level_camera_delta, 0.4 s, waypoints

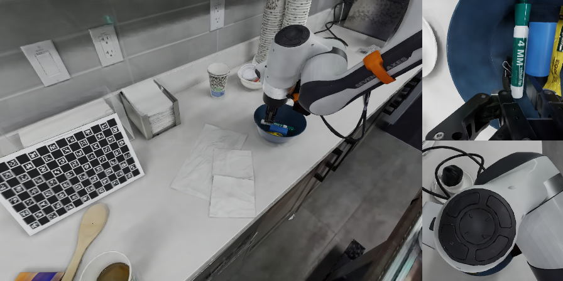R 213 525 586, 11 95 29, -32 31 -90, 26. Camera 576, 1 74 67, 100 -1 0

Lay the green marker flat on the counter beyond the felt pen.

R491502500497500502501
